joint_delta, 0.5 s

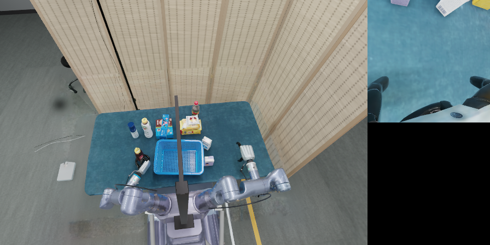R joints 6 -65 3 -93 -83 81 -9, 330 -416 139, 42 25 -87, 90 -3 43, 107, tips 6 65 141, 3 160 140, -14 79 95, -27 82 77, -43 81 68. L joints -15 -107 -2 -44 112 82 87, 384 289 53, 84 44 -32, 44 -90 -6, 54, tips 7 87 125, 24 132 144, 25 77 89, 38 78 75, 54 78 64. Camera -197 0 1331, 56 -4 -83, -8 -100 -1

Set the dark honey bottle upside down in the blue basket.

L496543501427495483501457i500500500
